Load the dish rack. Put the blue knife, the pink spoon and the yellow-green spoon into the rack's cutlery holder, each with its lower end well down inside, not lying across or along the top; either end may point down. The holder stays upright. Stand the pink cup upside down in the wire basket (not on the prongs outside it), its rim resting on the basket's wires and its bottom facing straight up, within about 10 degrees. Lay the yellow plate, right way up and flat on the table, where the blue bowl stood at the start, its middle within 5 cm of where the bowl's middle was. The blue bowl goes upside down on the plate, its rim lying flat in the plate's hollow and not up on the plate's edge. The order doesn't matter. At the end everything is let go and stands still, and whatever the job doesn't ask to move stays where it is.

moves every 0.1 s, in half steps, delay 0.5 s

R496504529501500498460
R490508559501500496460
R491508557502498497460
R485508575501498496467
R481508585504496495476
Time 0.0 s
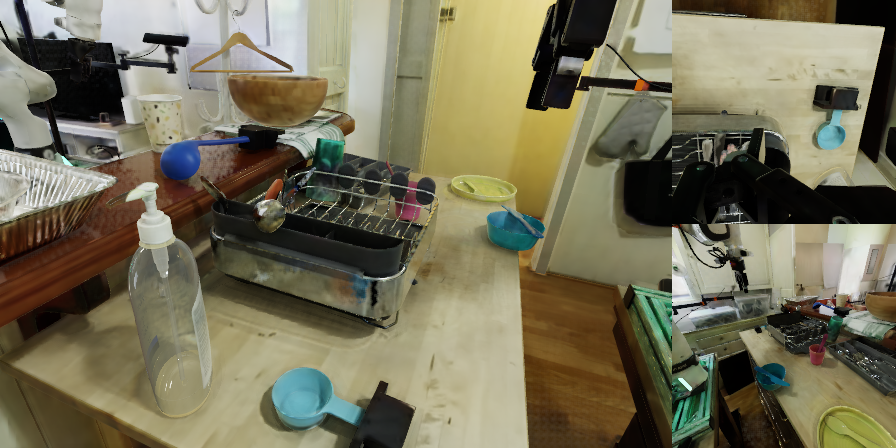C526 R547518344489599487468484407084e673447340

R477506597504496495485
R478504578504496495493
R479504581504496495500
R478504585505496494500
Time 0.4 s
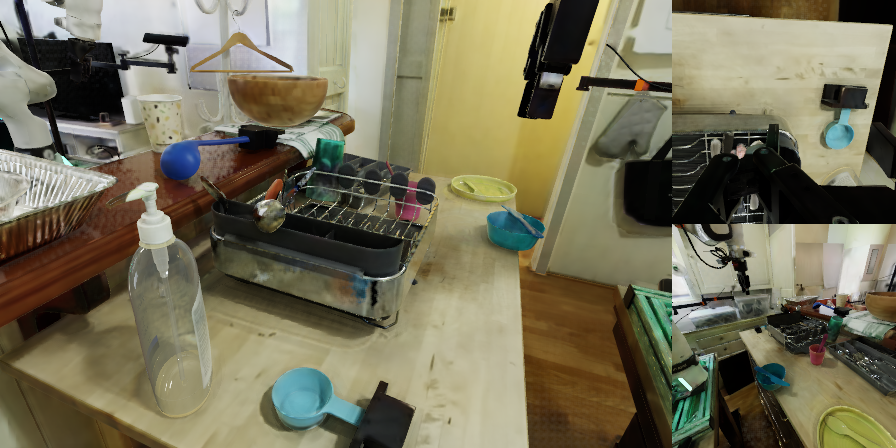C526 R546520351491599487467484407056e671446340

R477504597505496494500
R480502579502496494500
R480504582502496494500
R481504585503496492500
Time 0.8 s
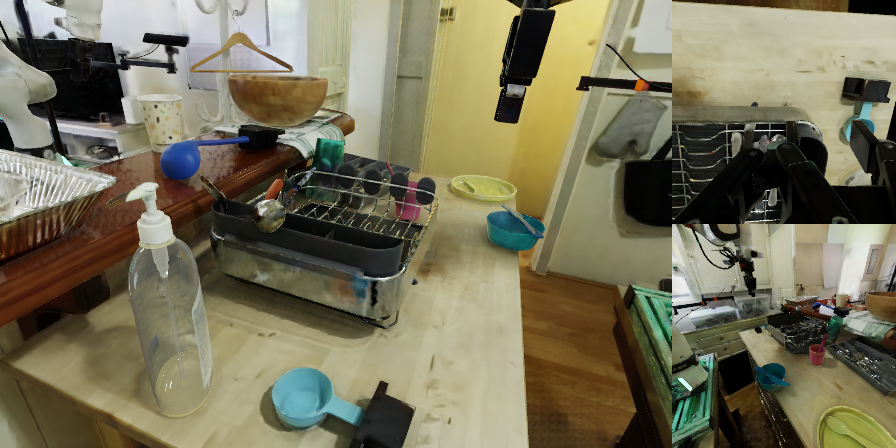C526 R544522362493599487467485407040e666445342

R481506598503494492500
R485502578503496492500
R485504583501496491500
R485504585501496491500
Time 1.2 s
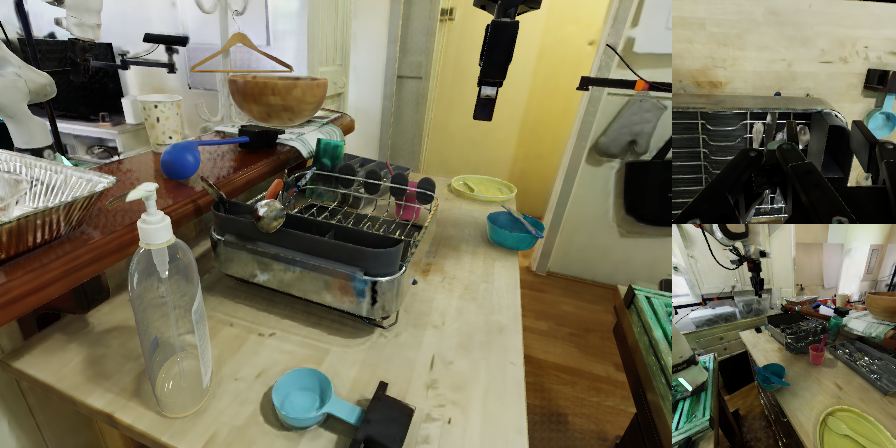C526 R542524374494599488467487407040e660444345

R483504596503494490500
R488502578501494491500
R489504581503494490500
R488506585503494490500
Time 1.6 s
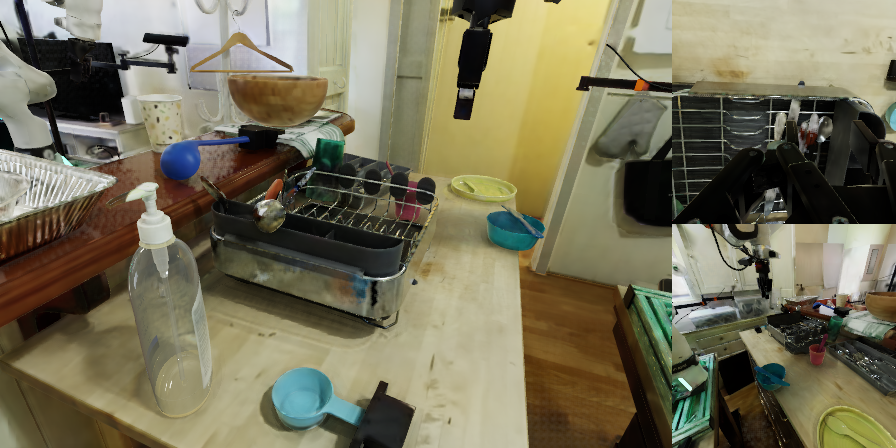C526 R540525385496599489467488406040e653443348

R488506595501496488500
R490502579500496490500
R489504583501496488500
R487506587501494488500
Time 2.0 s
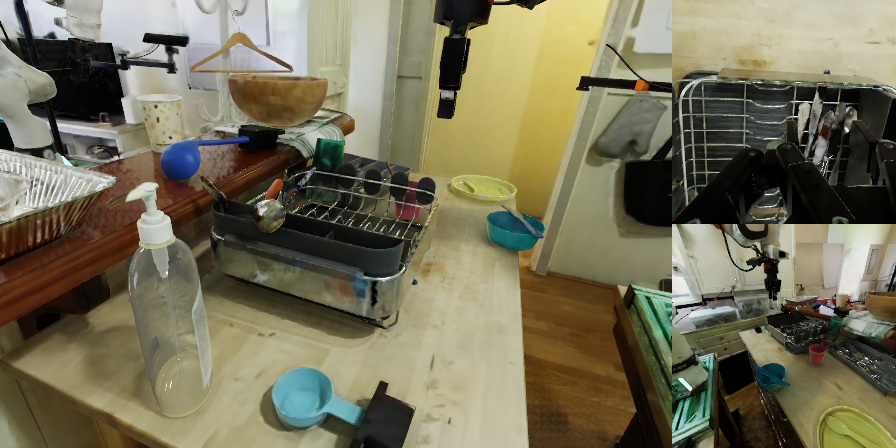C526 R537527397498599490467490406040e646443352

R485506595503494490500
R488504578501496491500
R490506582501496488500
R490506586501496488500
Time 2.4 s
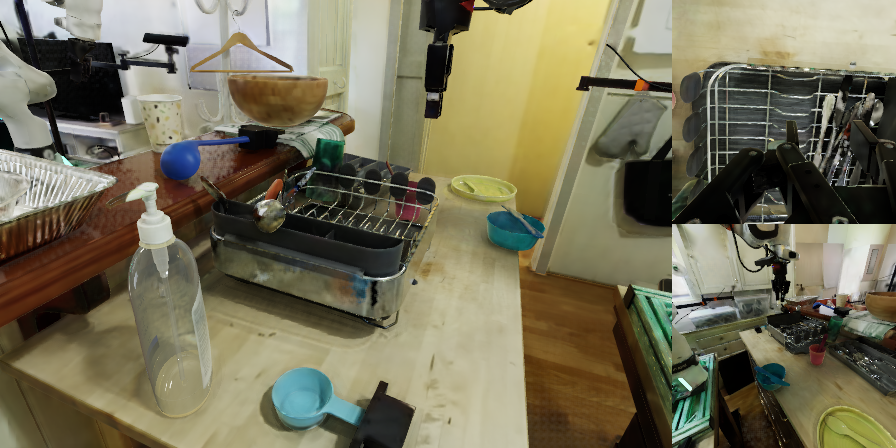C526 R536529408500600490467491406040e639444356

R487508597501494488500
R490504579501496491500
R489508583500496490500
R488510585501496488500
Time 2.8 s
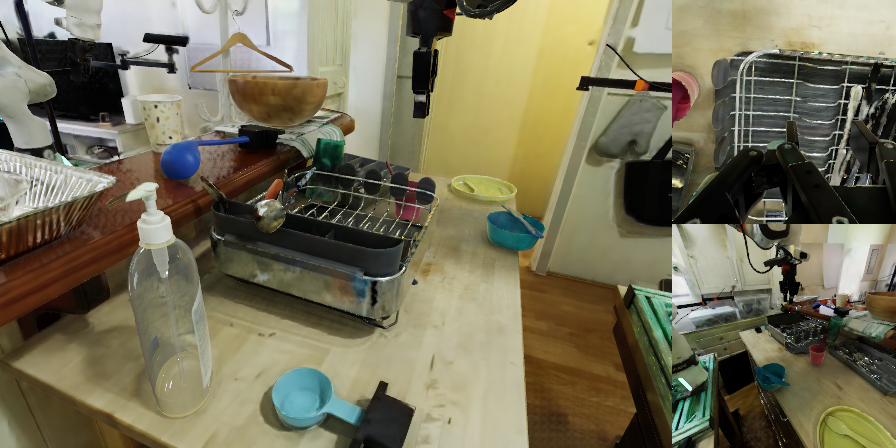C526 R534531419503600491468493406040e632445360

R485512595501494488500
R490508579503494490500
R489514583503496490500
R490516586501496488500
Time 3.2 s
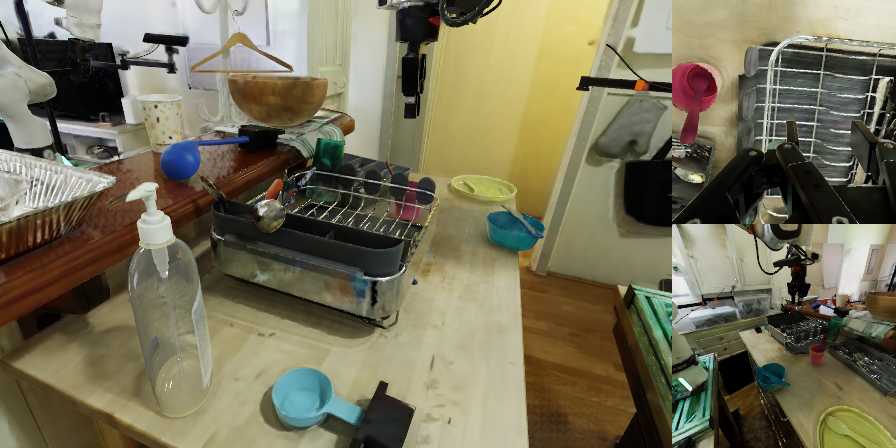C526 R532534430505600492468494405040e624448365

R488518595501496488500
R490512579500496490500
R492522580501496491500
R492528580501496491500
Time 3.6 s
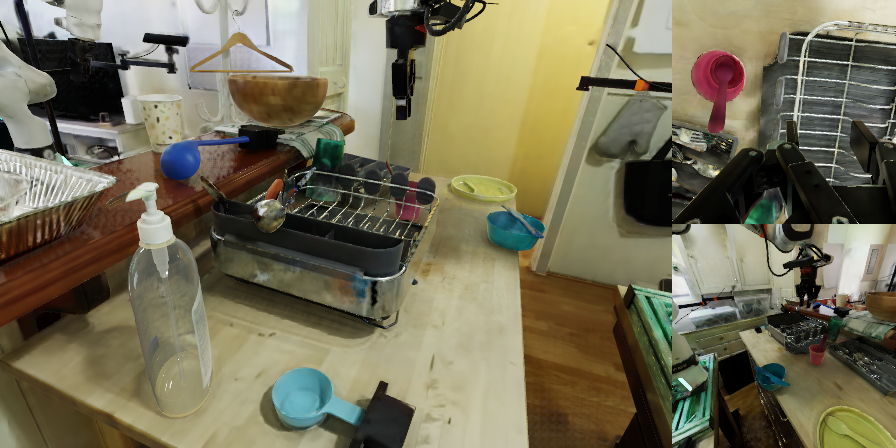C526 R531537442508599493469496405040e617452371

R490532582501494491500
R494526570500496490500
R497532555500496490500
R499534539500496493500
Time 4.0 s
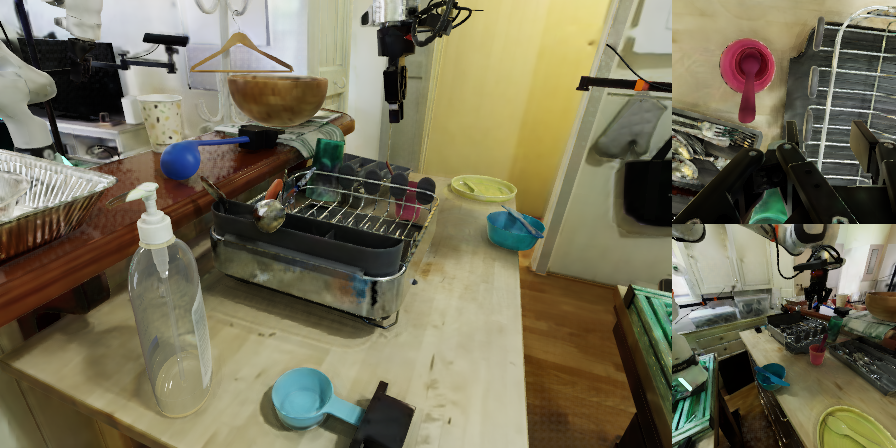C526 R529540453511599494469497405040e611458377

R503532527500496493500
R504526522502496494500
R504520522502496497500
R504516522
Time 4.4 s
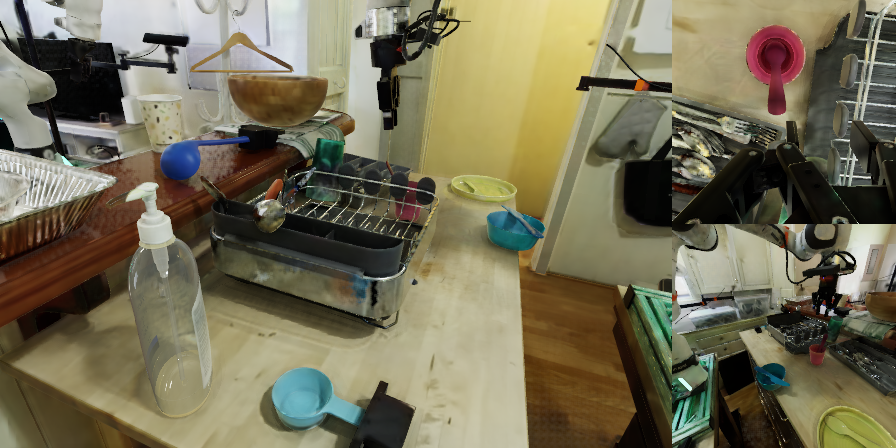C526 R528546462513599494469499405040e606463382

R502514524
R502514524504496498500
R501514523
R502516521
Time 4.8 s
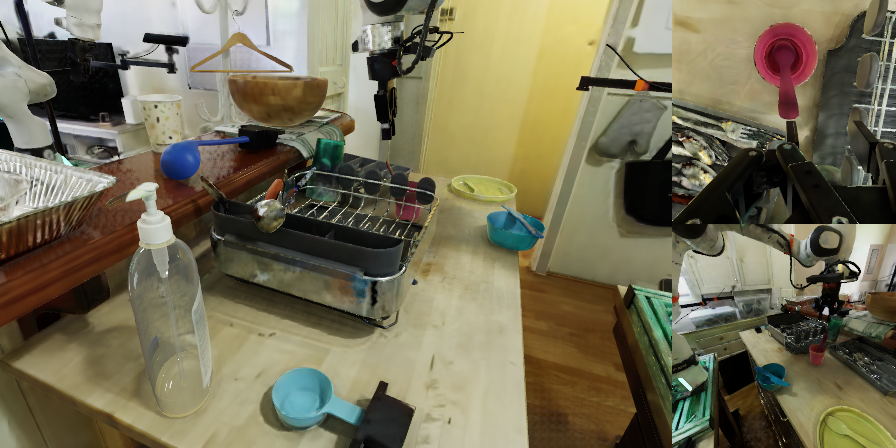C526 R529552463516599493470498405040e603467385

R500510520
R500504520
R500500517
R500496517
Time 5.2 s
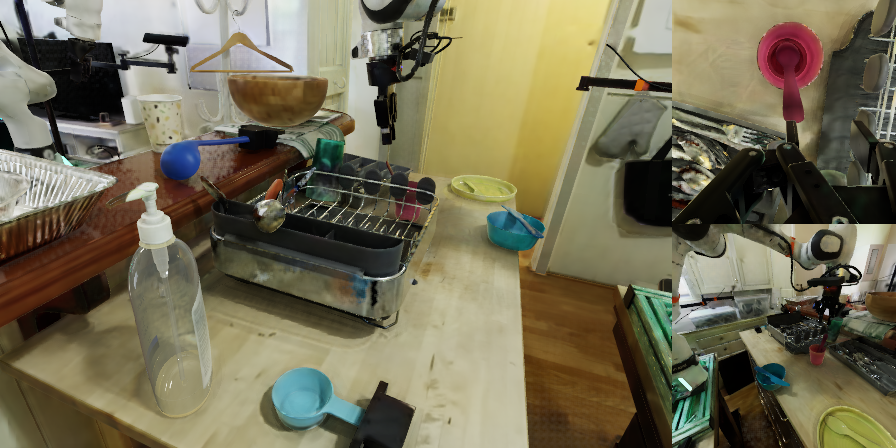C526 R529554465516598493470498405040e602468385

R500496517
R500496517
R499496514
R500498510
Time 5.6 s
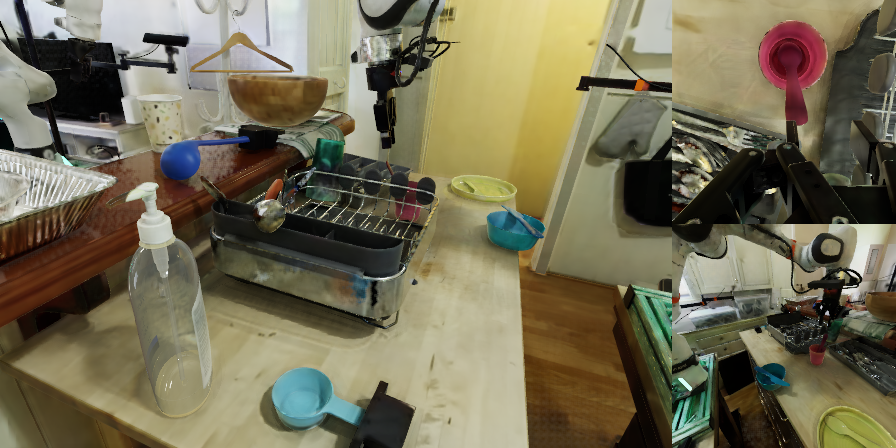C526 R529556465516598493470498405040e602468386

R498500506
hold
hold
hold
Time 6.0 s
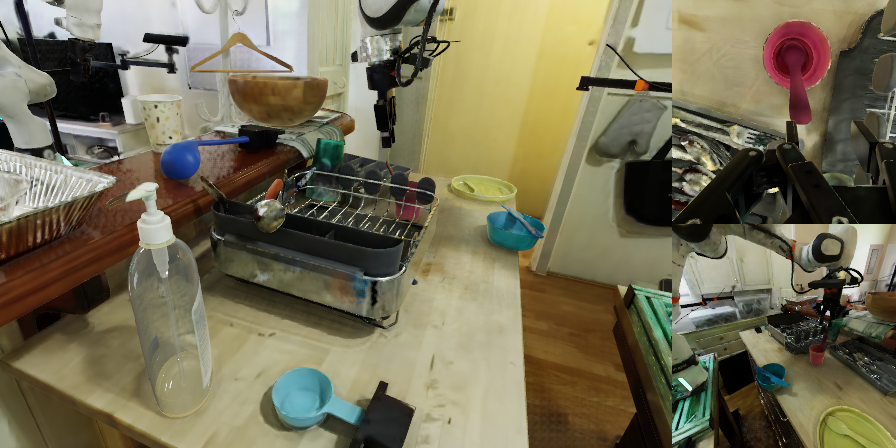C526 R529556466517598495471500404040e602469386

hold
hold
hold
R506518502
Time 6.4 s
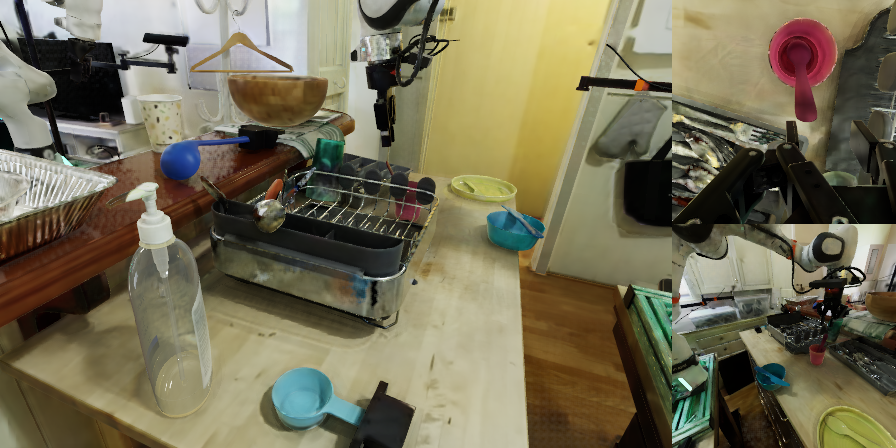C526 R529556467517598495471500404040e602469386

R511538505
R515556506498502499500
R518566503
R516554499
R511544495
R509534491
R510528490
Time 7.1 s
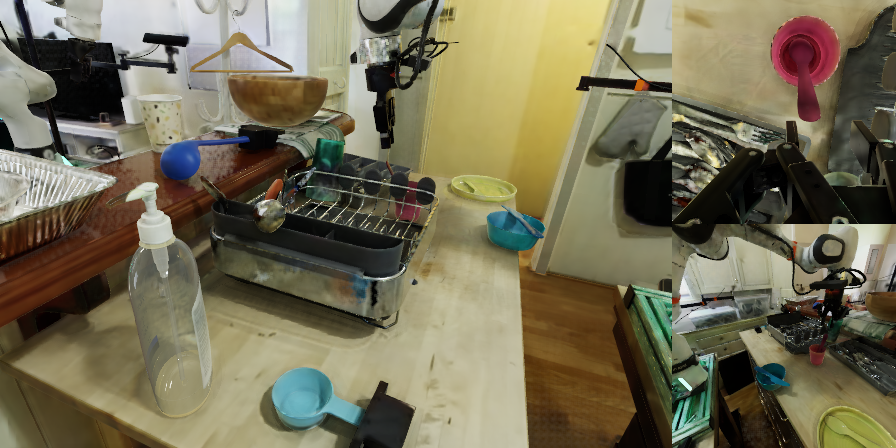C526 R529559468517598495471500404040e601470387

R508520489
R508518489
R507518490
R507520490
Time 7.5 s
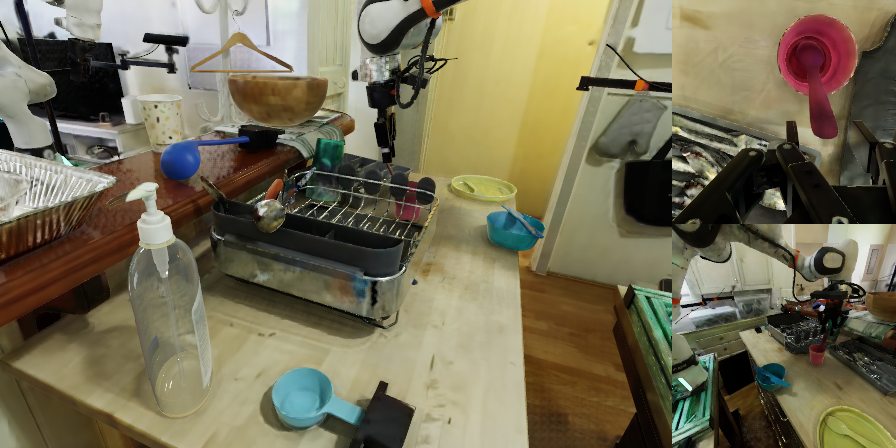C526 R531567469518598495471501404040e600472388

R507518490
R508520489
R508520489
R505514489
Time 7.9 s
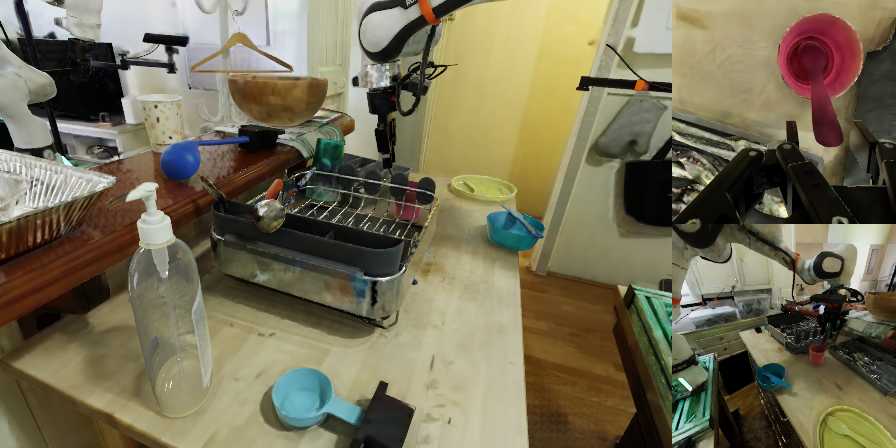C526 R531569469518598495471501404040e600472388

R505510489
R504506491
R504504491
R504504491
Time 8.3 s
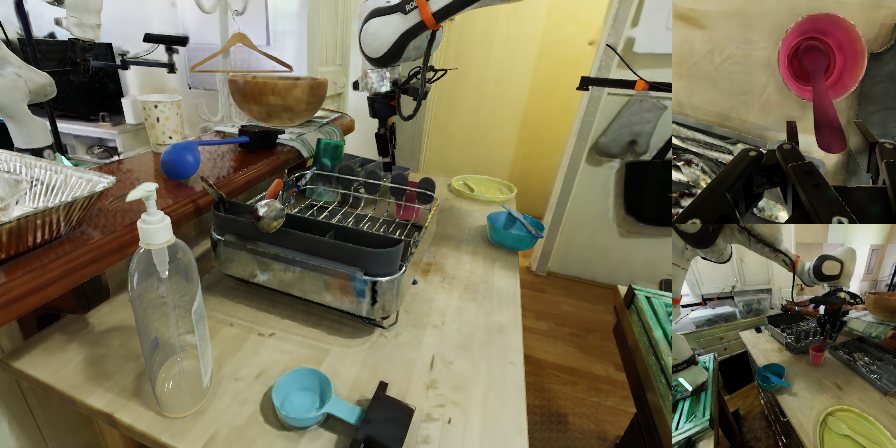C526 R532571469518598495471501404040e600472389

R504504491
R504502491499502502460
R503500490499502502460
R501496491499502502463
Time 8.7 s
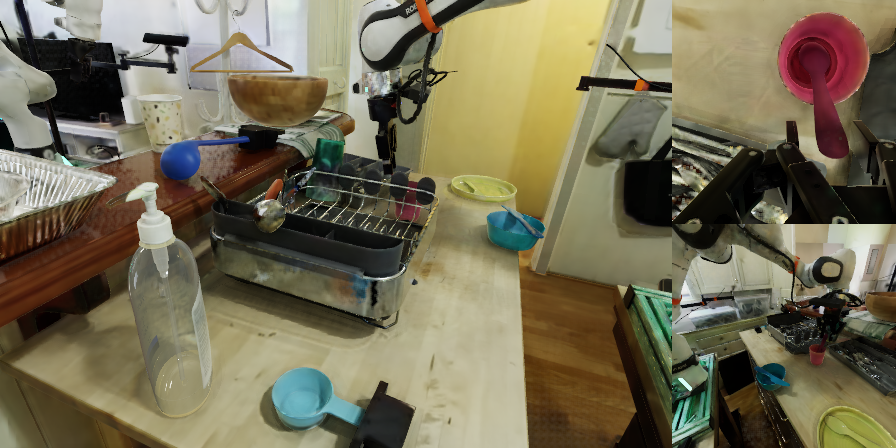C526 R532572469518598495471501404040e600472389

R501494491499502502472
R500492493499502502478
R500494493499502502479
R497496493499502502479
R496500495
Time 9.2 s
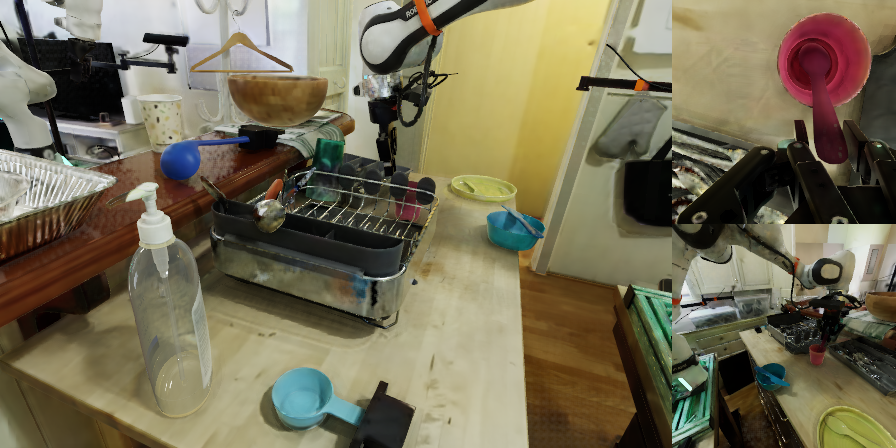C526 R533574469518598495471501404022e600472388

R496502495
R497502498
R496502499
hold
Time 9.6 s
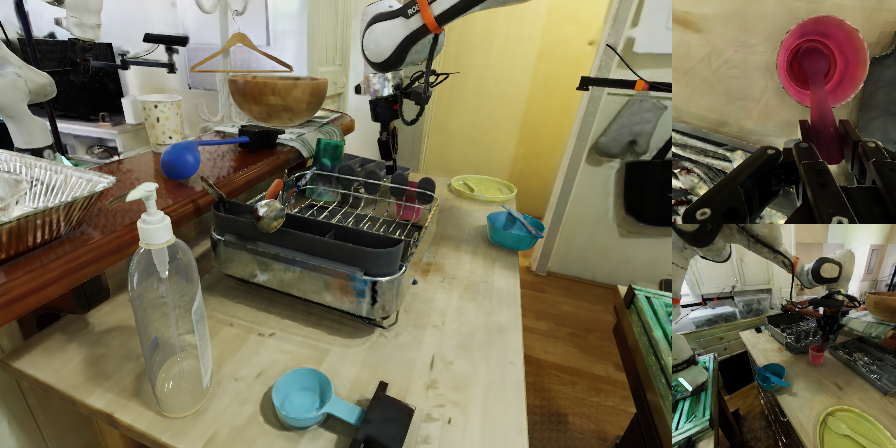C526 R533573468518598495471500404022e600471388

hold
hold
hold
R499468502
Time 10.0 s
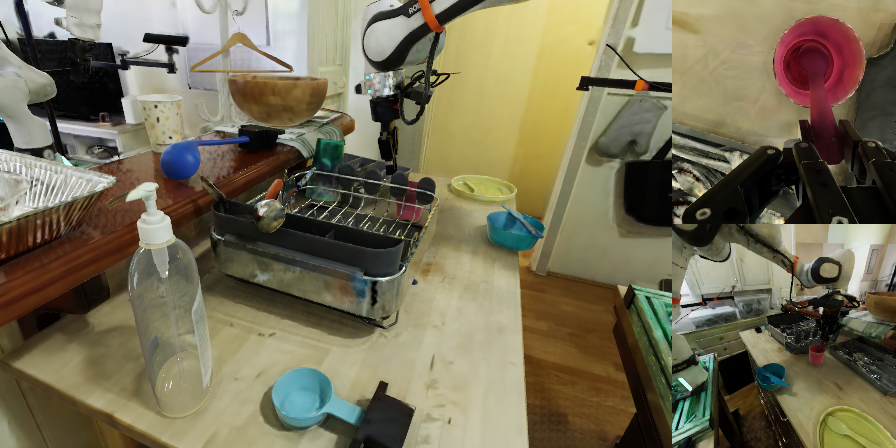C526 R533573468517598494470500404022e601471388

R499436502
R499388502
R504352498
R502334484500500500490
R498332472502502501490
R489348443502502501490
R479364416502504501490
R470386392502504501490
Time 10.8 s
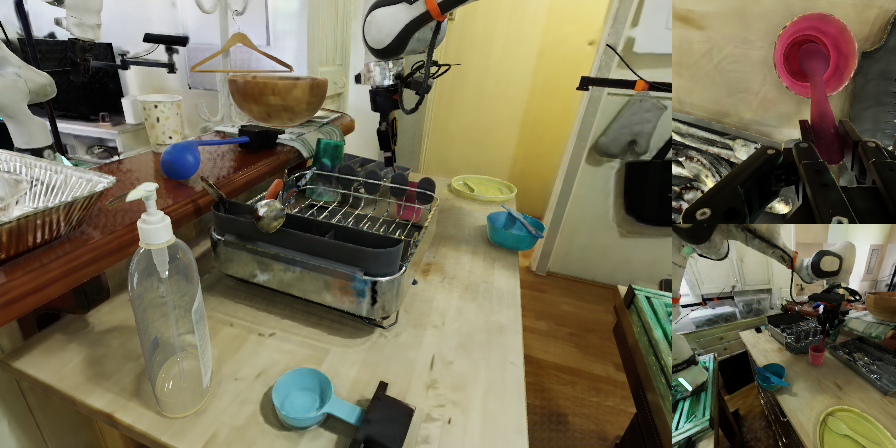C526 R531562468515599495470500405022e603468386

R466400379503504502490
R473424387502504501490
R484442399502504501490
R493454411
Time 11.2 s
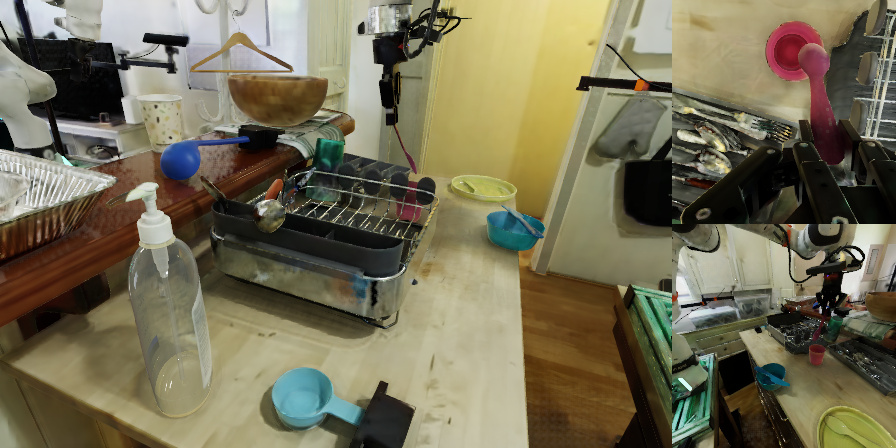C526 R528538462511599497469500405022e607462381

R503470438
R501474437502502497490
R496474433502504497490
R492470423504504498490
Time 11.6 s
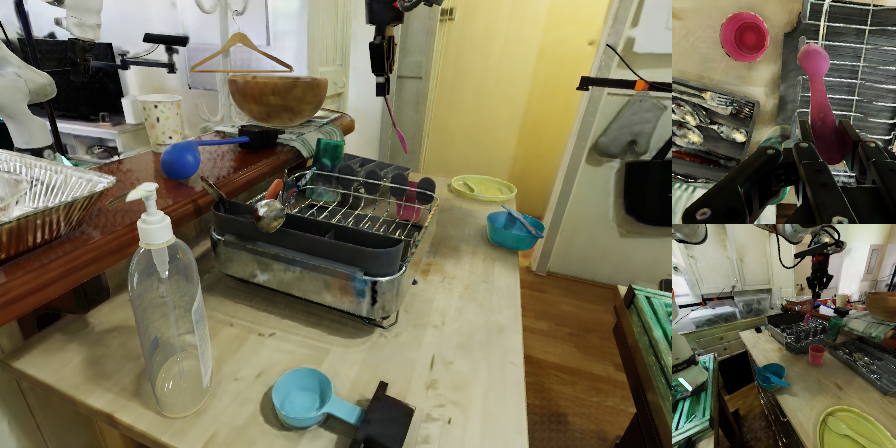C526 R519524445505600498467500406022e611456374

R496474438
R495474435504502498490
R494476434506502499490
R490474429506502499490
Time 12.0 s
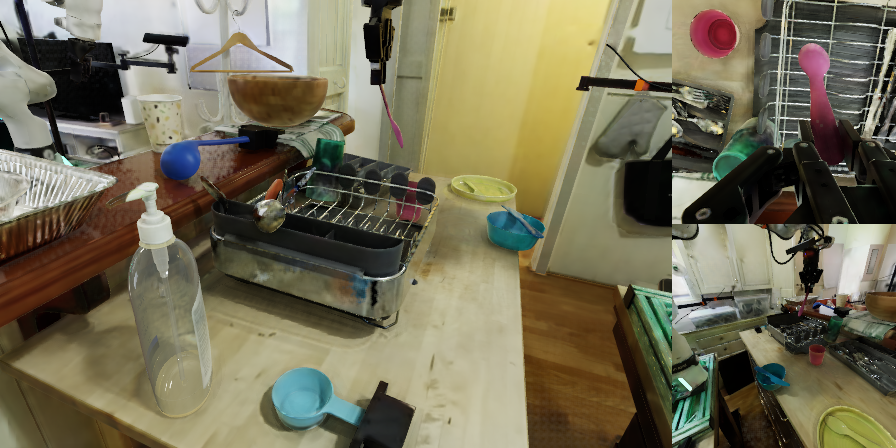C526 R516519435503600498466499406022e614453369

R492480443506502499490
R490482441507502500490
R487484439507504500490
R482484433509504501490
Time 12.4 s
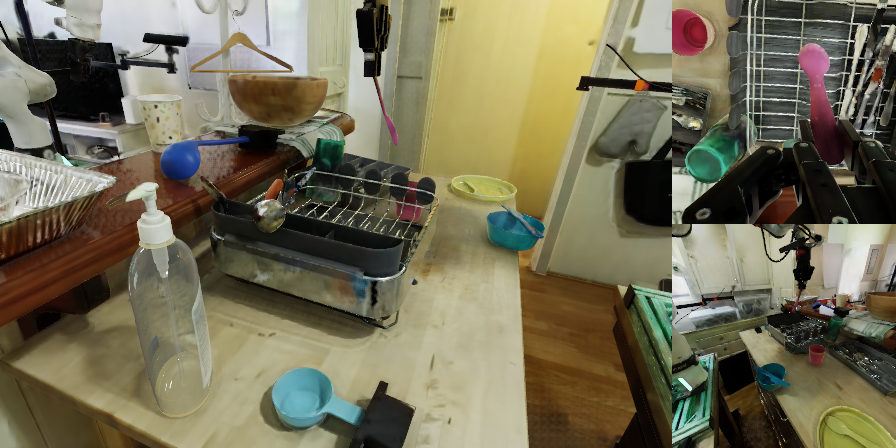C526 R512515423501600498465498406022e616451366

R487488446509502501490
R485490445509502501490
R485492442509502501490
R480494436510504503490
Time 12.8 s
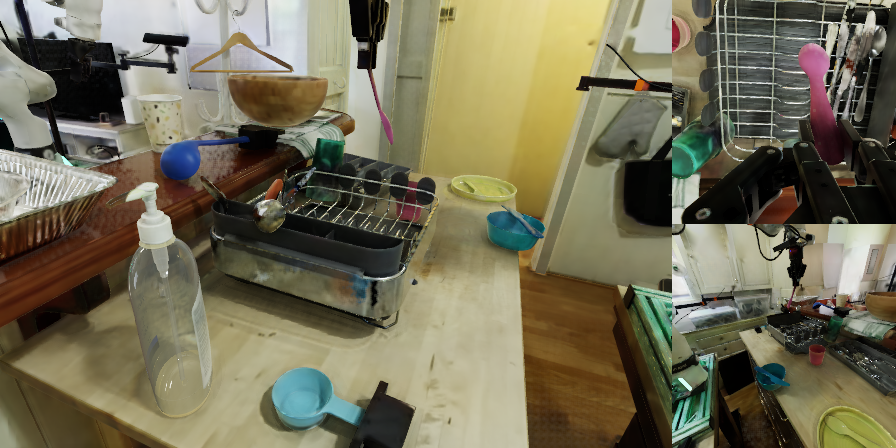C526 R508511412499600498464497407022e617450363

R485496449509502501490
R483500446510502503490
R482504443510504503490
R480506436510504503490
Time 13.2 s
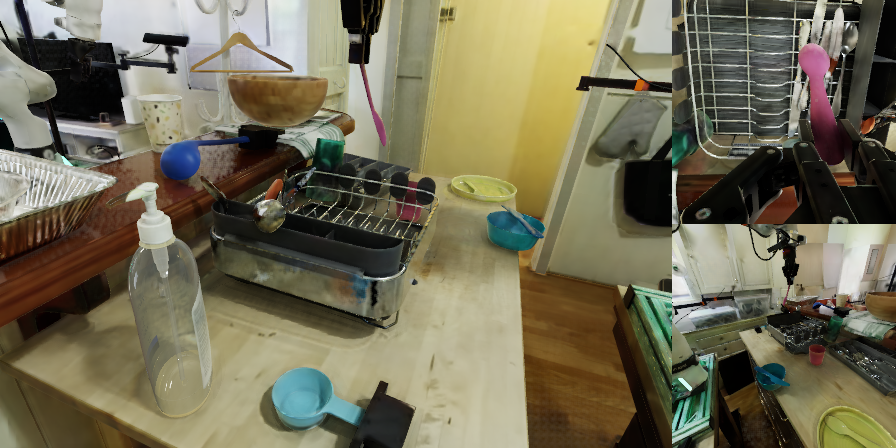C526 R504509400497600498463497407022e619449360

R486506448509502501490
R486516448510502503490
R487526449510502503490
R488534445510504503490
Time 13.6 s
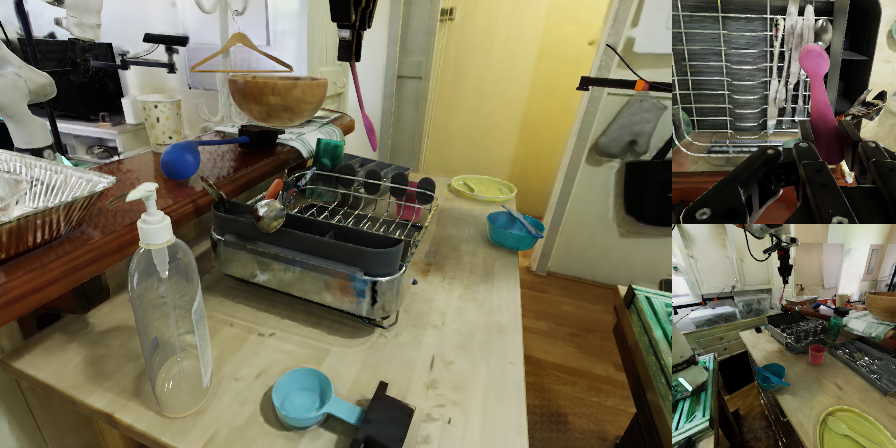C526 R500508389494600499462497408022e619448357

R491530454510502503490
R499536470510502503490
R507538487509502501490
R513540499509502501490
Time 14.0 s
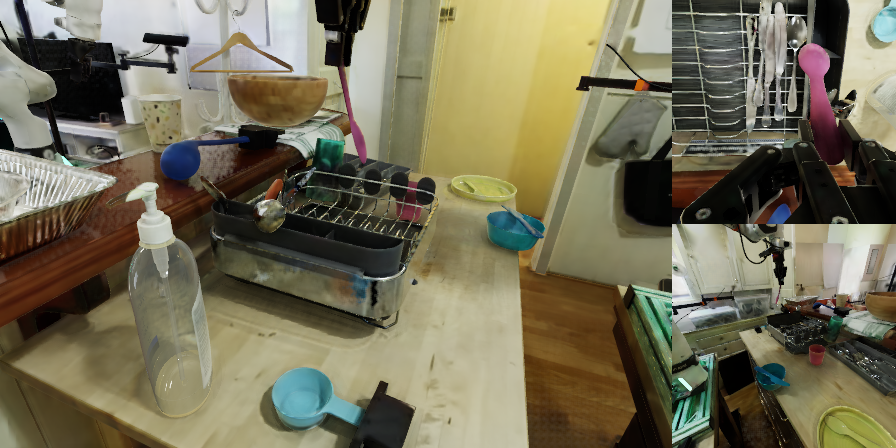C526 R496510377492600500461497408022e620448355

R515538503509502501490
R514532505509500501490
R512526504509500501490
R512520504509500501490
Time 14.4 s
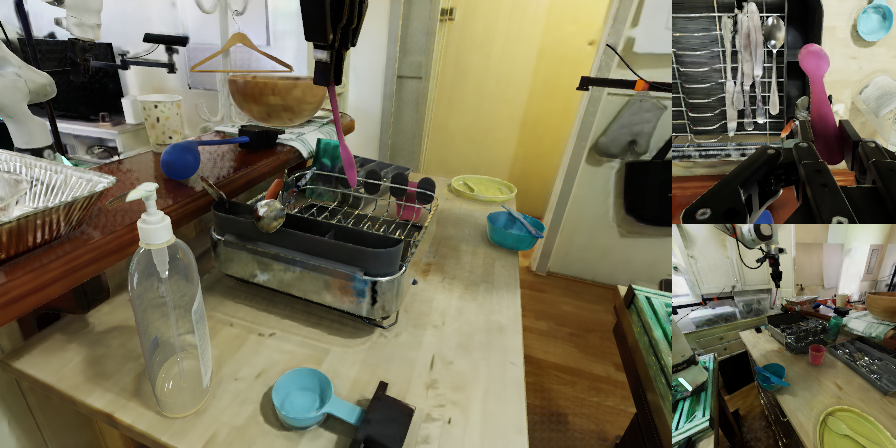C526 R494515368490600501460497409022e620448353

R511518505510500500490
R511516505508500499490
R508516506508500499490
R507512507507500500490
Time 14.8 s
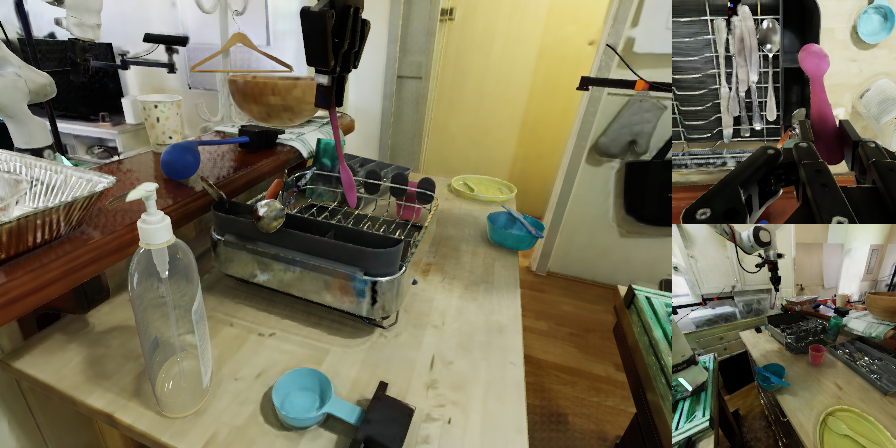C526 R495521367489599501459497409022e622447353

R505506511507500500490
R506502512507500500490
R506500512507498500490
R505498514508498499490
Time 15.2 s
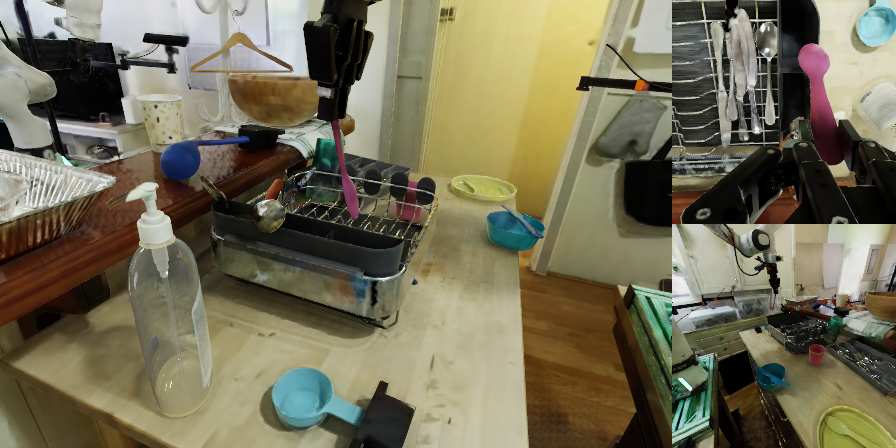C526 R496523366489599502458497409022e623447352

R505498514508498499490
R505500511506500499490
R503500507
R502500504
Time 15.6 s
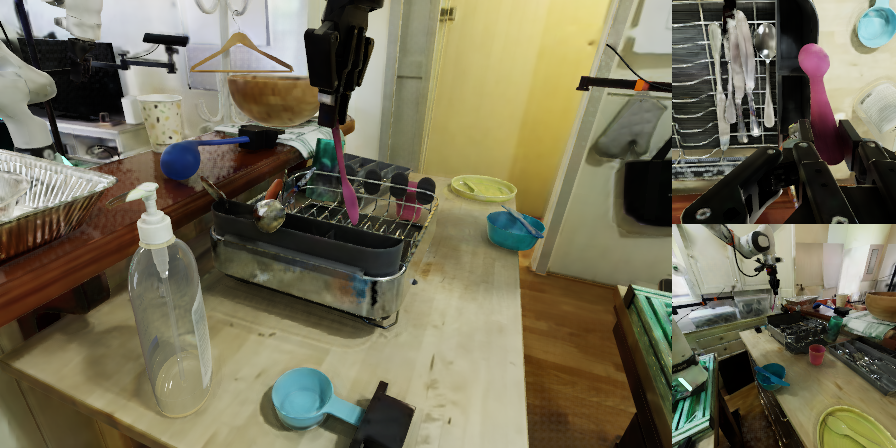C526 R496524365489599502458497409022e623447352

hold
hold
hold
hold
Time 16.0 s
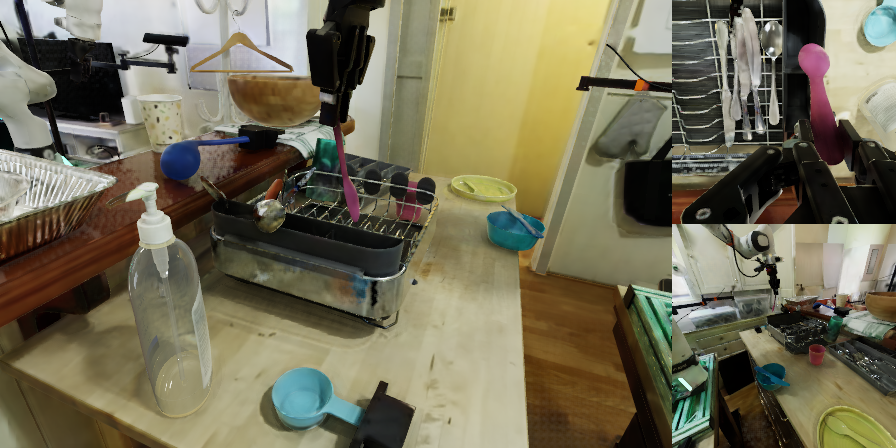C526 R496524367489599505459500409022e623447352

R506522499502496501490
R511544495502492501490
R516566494502488501490
R520580492503486502490
R522580494503486502490
R524574495502488501490
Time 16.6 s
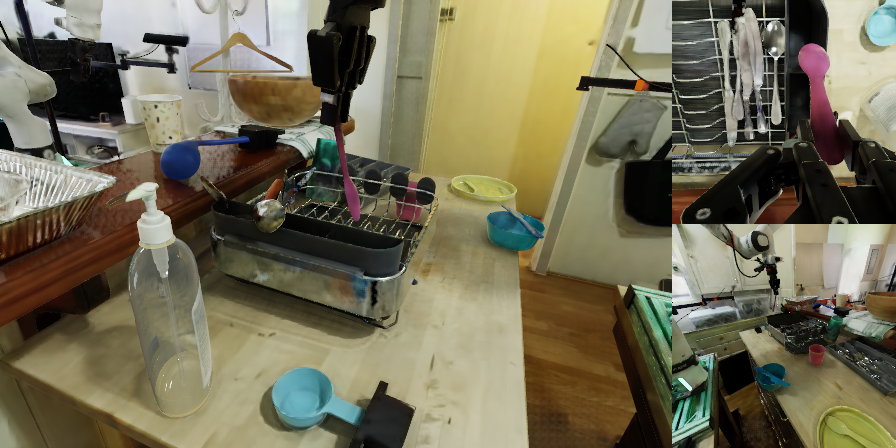C526 R497524367489599505459500409022e623447352

R524564495502490501490
R521554495502492501490
R515536496500494503490
R511528495
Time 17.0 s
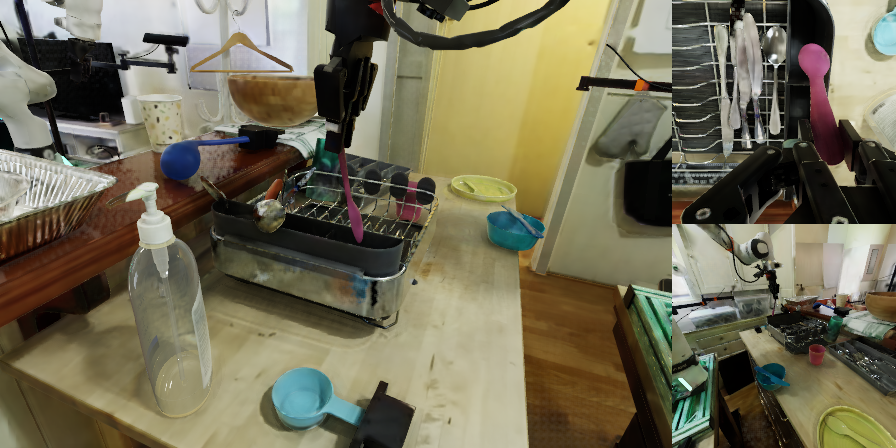C526 R499535366489599506461501408022e624446352

R510522497
R507520497
R507520497
R504518498
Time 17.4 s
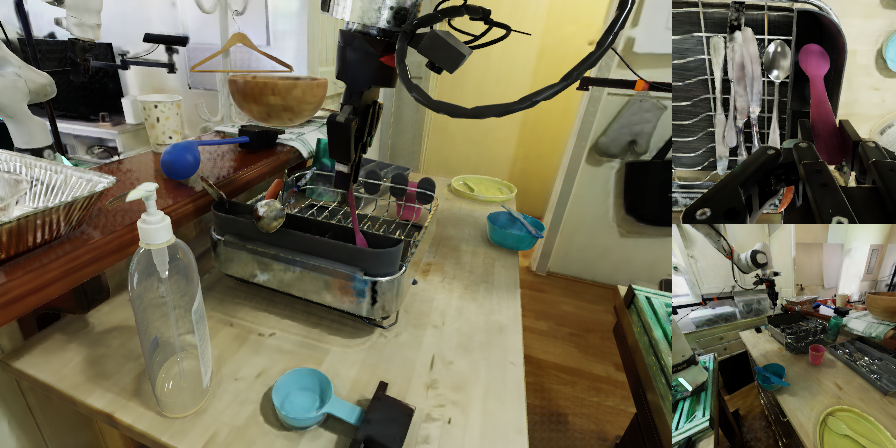C526 R502545365489599506463502407022e624446352

R504518498
R501512498
R501510498
R501512498
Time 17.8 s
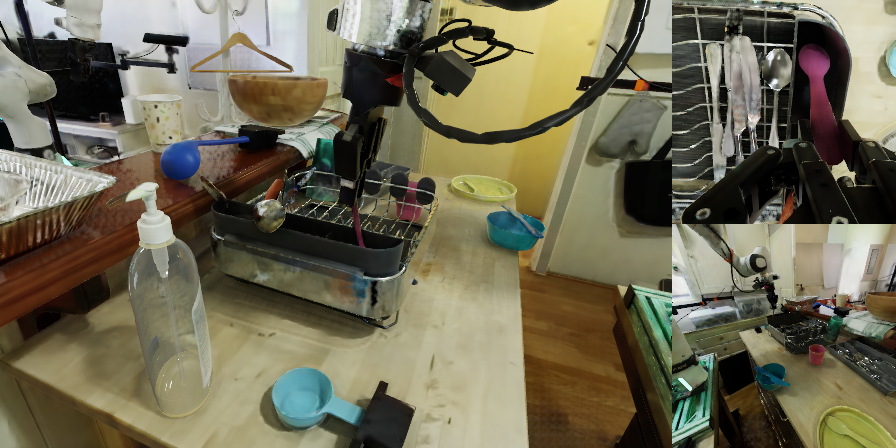C526 R503549364488599506464502407022e624446352

R498508499
R498506499
hold
R496500499
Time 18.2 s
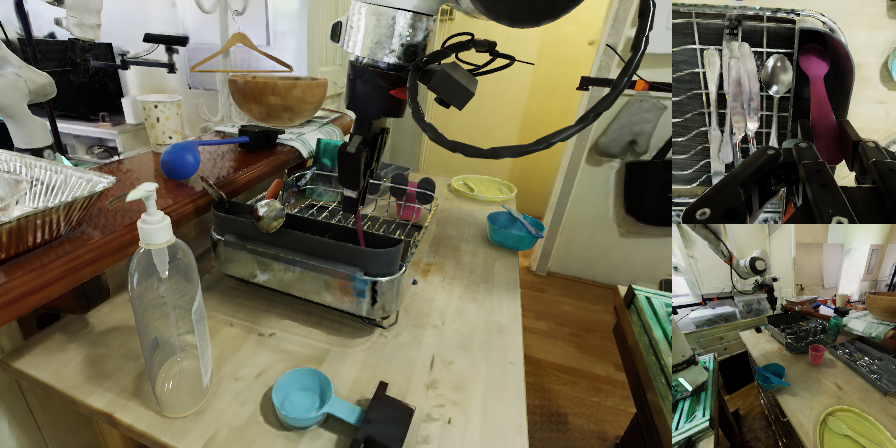C526 R504551364488599506464502407022e624446352

R494498501
R494498501
R496498502
hold
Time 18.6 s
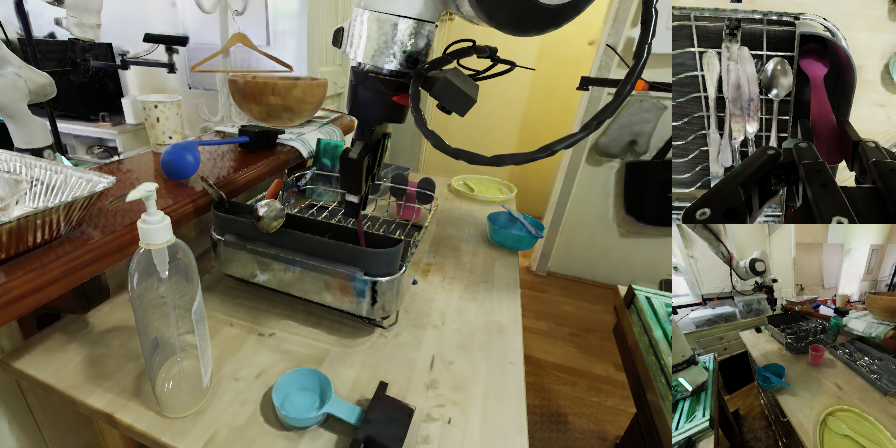C526 R504552364488599506464502407022e624446352

hold
hold
R499500502500498500520
R499500502500498500520
R499500502500498500520
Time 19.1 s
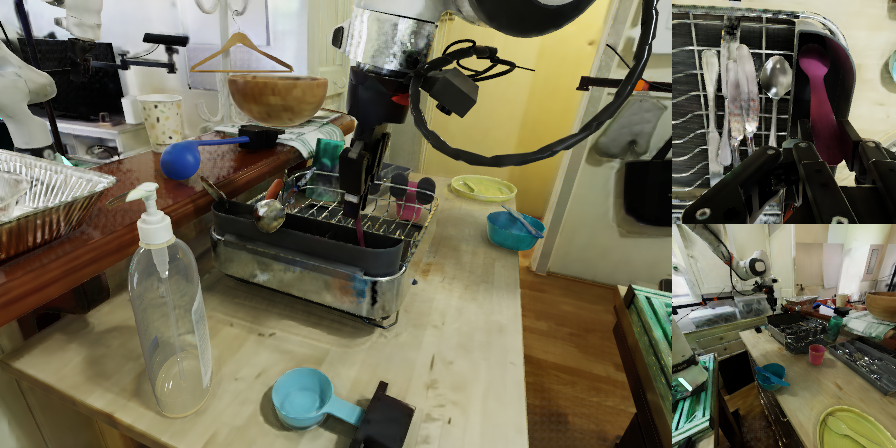C526 R504552364488599506464501407022e624446352

R499500502500500500512
hold
hold
hold
hold
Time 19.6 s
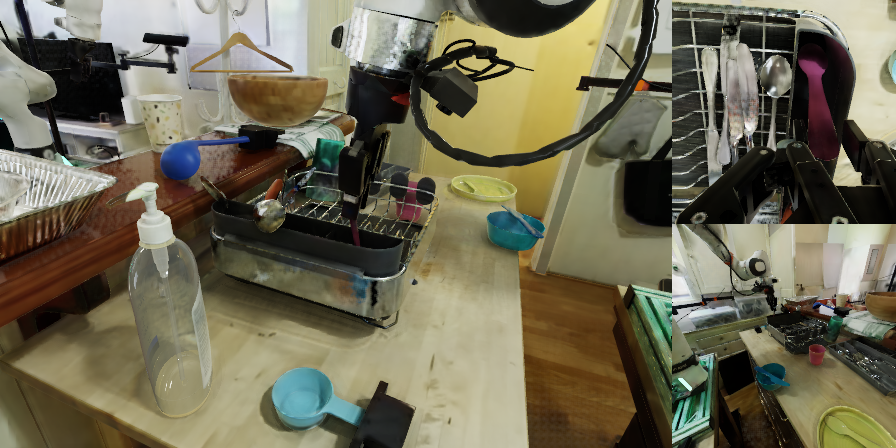C526 R504552364487599506465501406037e624446352

hold
hold
hold
hold
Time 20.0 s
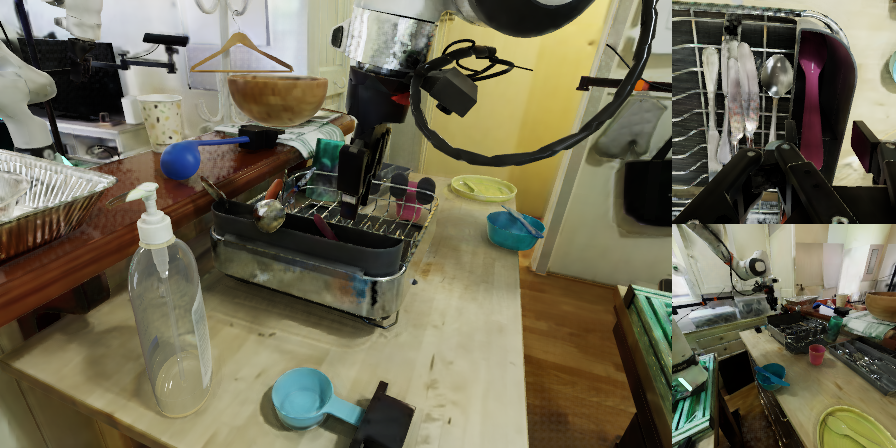C526 R504552364487599506465501406042e624446352

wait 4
R504470498
R507442497
R529412514502488494492
R554392531505476486492
R571412551506470485495
R578440566506468485500
R582470574506468485500
R566492555505476486500
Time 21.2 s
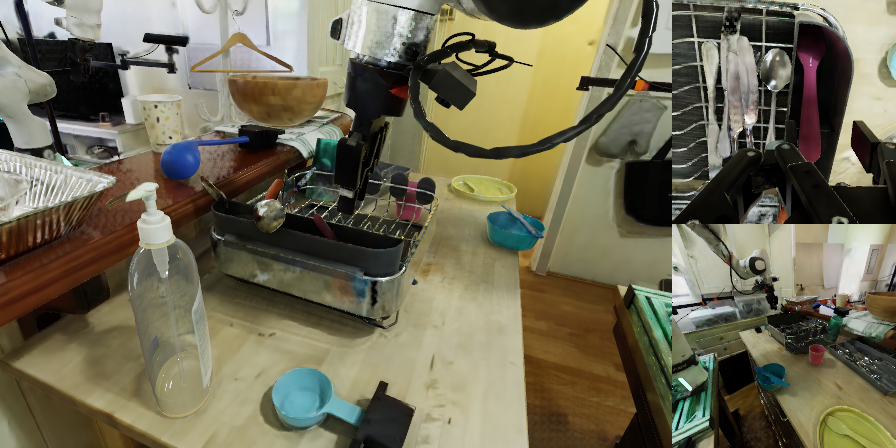C526 R503548364486599507466502406039e627446352

R569506555505476486500
R572510557505474486500
R579510565506470485500
R569506552504478488500
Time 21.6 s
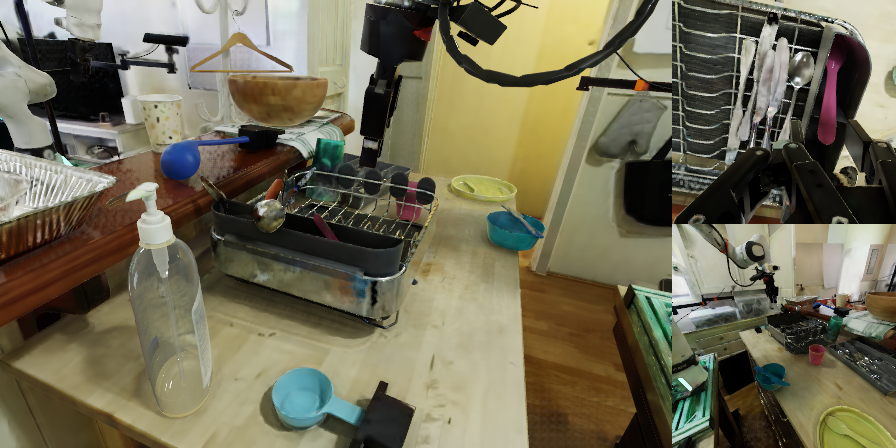C526 R511535373490599509480507402034e633444351

R570506553504476488500
R572508557505474486500
R579510565506470485500
R567508551504478488500
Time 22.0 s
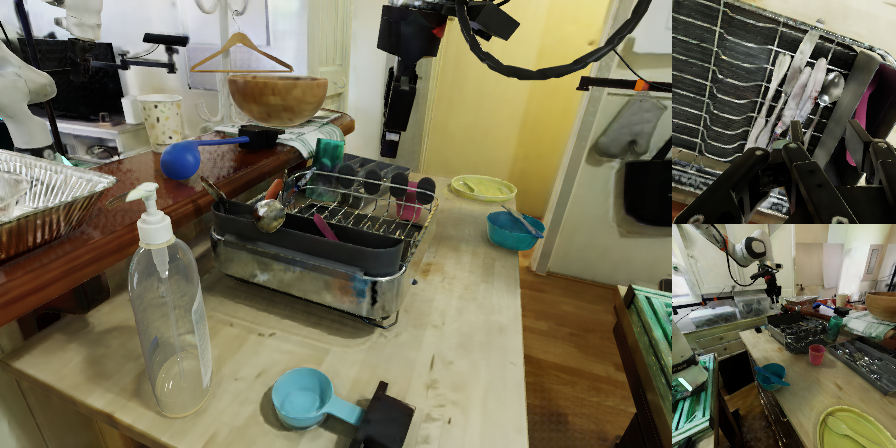C526 R518537382494599511493511401034e636444352

R569510552504476488500
R569510555504474488500
R575514564507470487500
R564510548504478491500
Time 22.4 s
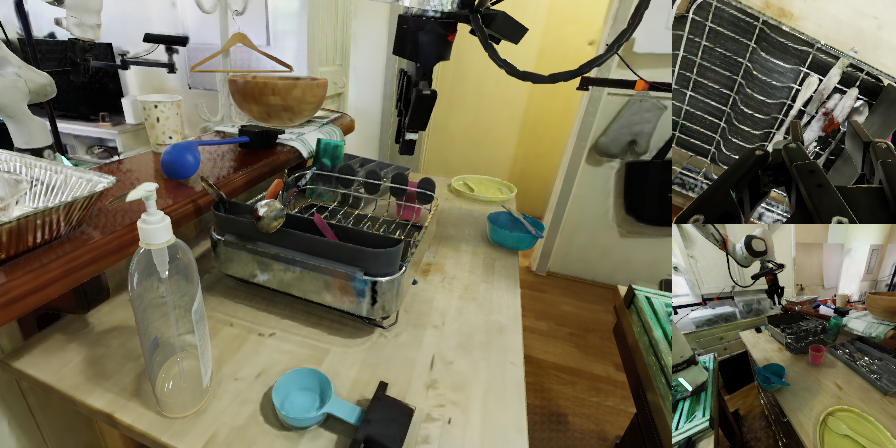C526 R525538392497599514505514401034e639443352

R563512550504476491500
R562514554504474491500
R565518564504470491500
R553514550504476495500
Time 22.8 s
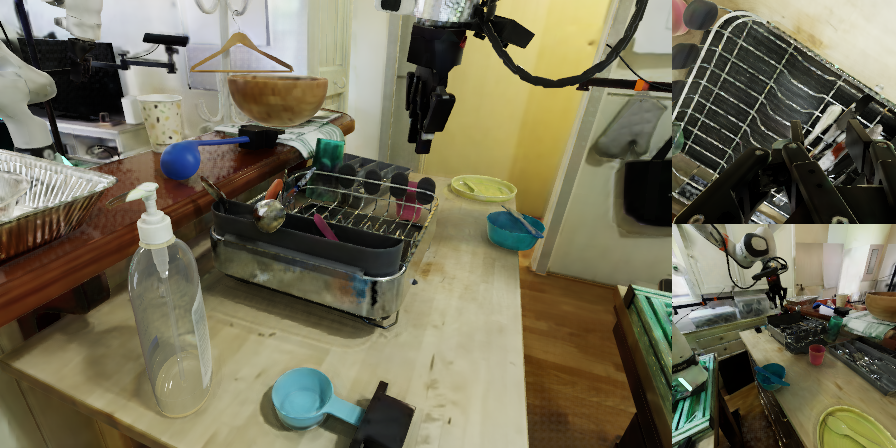C526 R532540401501599517517516403034e642443352

R553516553504476495500
R555516554505472494500
R560520563506470492500
R549516548504476495500
